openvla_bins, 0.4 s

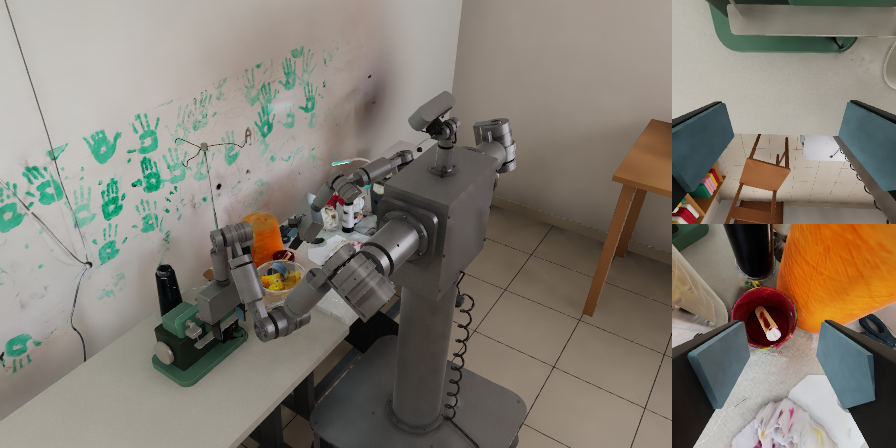R -145 54 1996, -52 70 49, -17 -65 74, 52. L -292 276 1618, 1 84 54, 57 -45 69, 82. Camera 1314, 0 -83 -56

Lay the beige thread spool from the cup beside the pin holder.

120 146 126 134 120 120 159 128 128 128 128 128 128 255
